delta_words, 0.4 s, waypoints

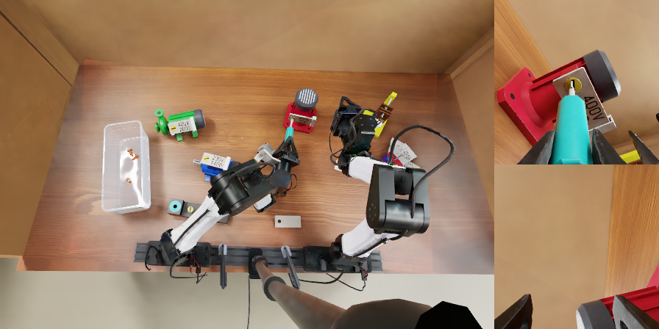R 305 764 503, -1 25 97, -6 97 -25, 53. L 134 836 411, 22 -1 98, 40 -91 -10, 22. Camera 930, -1 93 36, 100 1 0

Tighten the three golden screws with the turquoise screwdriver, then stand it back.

R near 1 tipaway 0 open 1 L right 4 up 10 away 2 tipaway 1 cw 1 tipright 2 close 22
